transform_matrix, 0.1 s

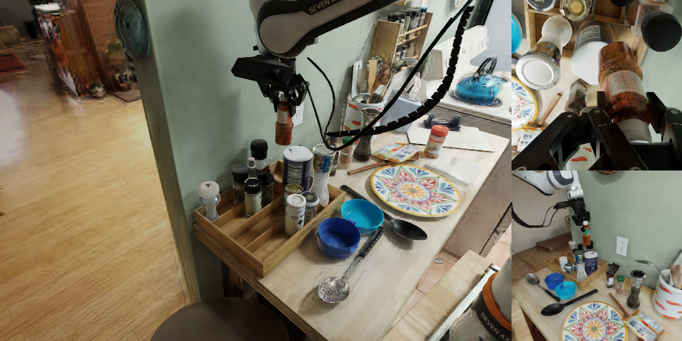R 589 39 298, 9 -26 -96, 95 32 0, 43. Camera 25 535 634, 67 -47 -58, -58 -81 -1
matrix: -0.304 0.948 0.091 0.589 0.912 0.317 -0.261 0.039 -0.277 0.003 -0.961 0.298; gripper: 0.043

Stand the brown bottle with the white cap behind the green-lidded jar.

matrix: -0.534 0.833 0.144 0.602 0.806 0.553 -0.211 -0.042 -0.256 0.003 -0.967 0.296; gripper: 0.003
